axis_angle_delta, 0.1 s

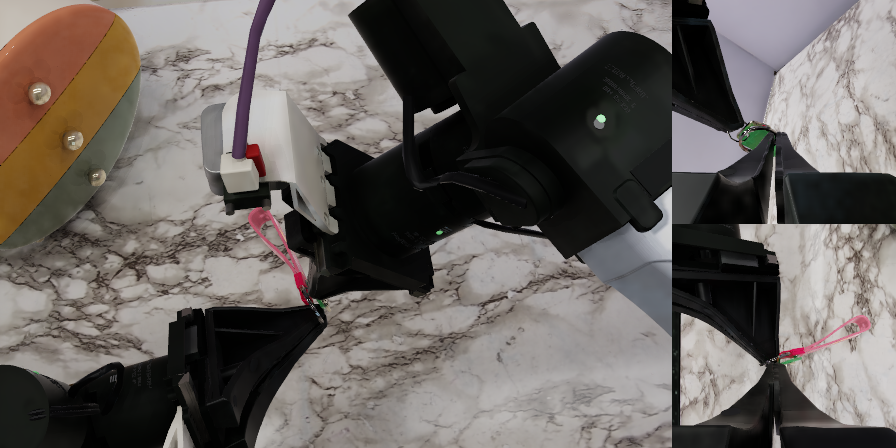R 307 5 264, -7 75 -66, 100 2 -9, 2. L 286 16 223, 17 -98 5, -61 -14 -78, 4. Camera 142 0 754, 38 -2 -92, -10 -99 -2

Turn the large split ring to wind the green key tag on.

right position: 0.1 -0.2 -0.1; rotation: -0.50 -0.35 -0.79 0.7; gripper: 0.0
left position: 0.4 0.1 -0.5; rotation: 0.34 -0.94 0.07 15.6; gripper: 0.0
